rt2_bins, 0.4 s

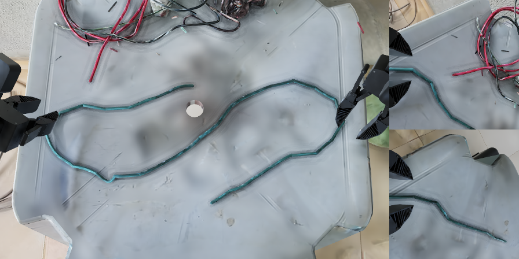R 370 -300 66, -42 28 -86, 56 83 0, 36. L 384 274 66, 41 -28 -87, -55 -84 1, 36. Camera 160 -7 867, 24 0 -97, 2 -100 1

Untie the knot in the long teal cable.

0 120 114 156 129 129 128 147 119 141 156 128 127 128 147
